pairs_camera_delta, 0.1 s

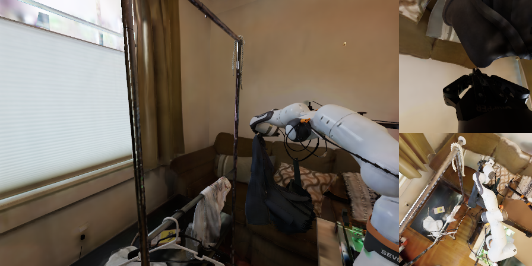R 482 -5 1368, -8 38 92, -100 1 -9, 5. Camera 817, 0 -98 -17

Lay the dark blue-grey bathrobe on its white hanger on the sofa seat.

position x=-6 y=+39 z=+7 rotation rx=+0.8 ry=+12.0 rz=+6.5 grip=-4
